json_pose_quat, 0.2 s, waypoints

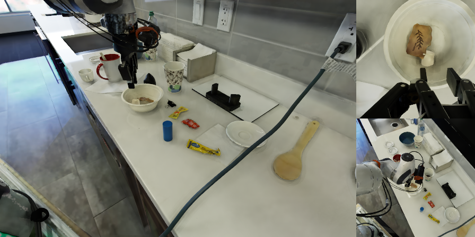R 472 23 99, 0 0 -100, -88 -47 1, 30. Camera 80 -399 393, 66 40 -64, 51 -86 0
{"arm": {"position": [0.472, 0.023, 0.099], "rotation": [0.003, 0.858, -0.513, 0.000], "gripper": 0.030}}

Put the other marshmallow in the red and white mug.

{"arm": {"position": [0.473, 0.027, 0.063], "rotation": [0.003, 0.833, -0.554, 0.001]}}
